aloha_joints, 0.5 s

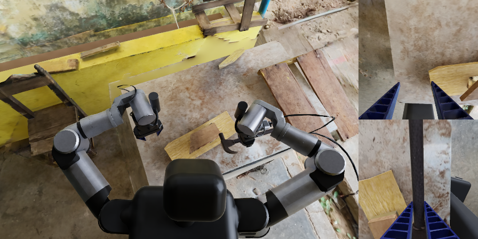R joints -89 -84 73 -116 -97 85 38, 333 -273 112, 3 -13 -99, -96 -29 1, 21. L joints -95 65 -69 -105 105 92 1, 339 149 140, -4 1 -100, 40 -91 -2, 59. Camera 20 1 1140, 37 2 -93, 1 -100 -1
[-1.657, 1.131, -1.207, -1.830, 1.828, 1.607, 0.022, 0.57, -1.552, -1.464, 1.271, -2.022, -1.688, 1.485, 0.657, 0.20]

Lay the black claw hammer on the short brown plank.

[-1.657, 1.131, -1.207, -1.830, 1.828, 1.607, 0.022, 0.57, -1.634, -1.026, 1.201, -1.878, -1.618, 1.566, 0.740, 0.00]
